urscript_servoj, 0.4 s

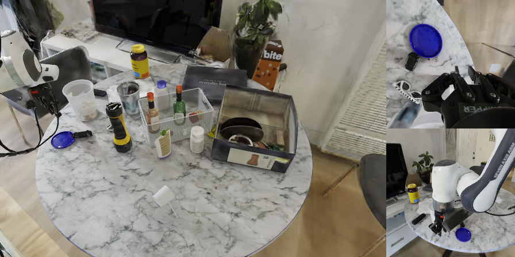R joints 40 38 4 -114 -21 158 57, 437 430 53, 10 0 -99, -8 100 0, 31. Camera 133 -467 742, 58 41 -70, 60 -80 2
servoj([0.6929, 0.6709, 0.0696, -1.9942, -0.3724, 2.7629, 0.9940])
rq_move(166)

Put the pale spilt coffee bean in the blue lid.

servoj([0.8131, 0.7114, -0.0309, -1.8915, -0.2799, 2.6799, 1.3249])
rq_move(165)
